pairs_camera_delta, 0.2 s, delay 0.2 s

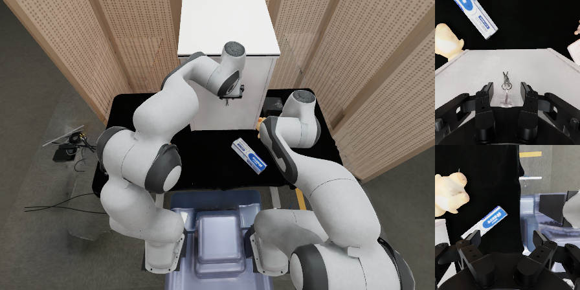R 262 14 954, -2 51 86, -2 86 -51, 85. L 47 -228 1016, -3 26 97, -100 1 -3, 45. Camera 1122, 2 -51 -86

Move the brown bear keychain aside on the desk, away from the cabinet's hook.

L: position x=+1 y=+29 z=-24 rotation rx=+0.0 ry=-0.1 rz=+0.1 grip=-1
